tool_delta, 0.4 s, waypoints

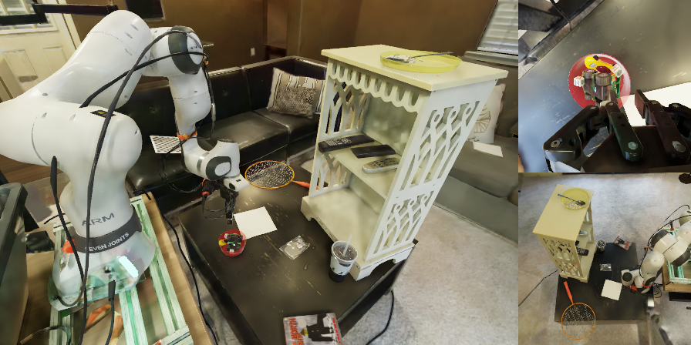R -130 781 757, -2 97 -22, -2 22 97, 26. Camera 900, -1 58 81, 100 1 0

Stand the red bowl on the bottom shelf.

R492511521502498501501
